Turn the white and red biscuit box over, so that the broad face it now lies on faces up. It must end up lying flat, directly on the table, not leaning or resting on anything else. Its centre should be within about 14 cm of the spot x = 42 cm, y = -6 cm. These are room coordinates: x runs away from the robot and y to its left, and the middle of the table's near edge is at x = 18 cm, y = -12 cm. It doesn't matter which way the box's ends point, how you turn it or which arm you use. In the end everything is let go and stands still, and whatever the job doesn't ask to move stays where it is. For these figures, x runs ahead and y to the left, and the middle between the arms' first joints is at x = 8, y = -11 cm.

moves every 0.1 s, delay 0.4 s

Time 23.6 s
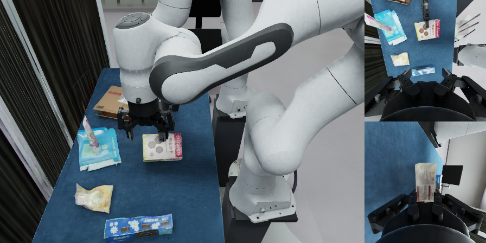C544 R480701421506548412508412453039e520561483 L478643371500600500600500497085e596558369

R499506499497503498490
R500503499
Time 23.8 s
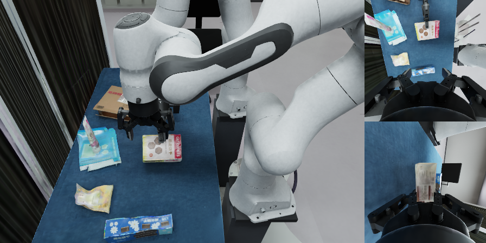C544 R480702420504545411505411455039e517562483 L478643371500600500600500497085e596558369

hold
hold
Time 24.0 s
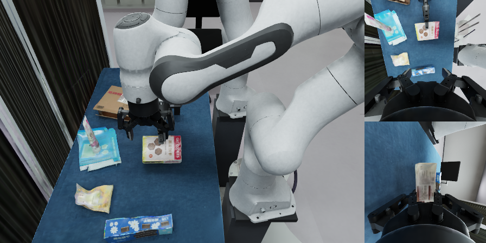C544 R480704420502543410502410457039e515564483 L478643371500600500600500497085e596558369

hold
R500501500501500500521
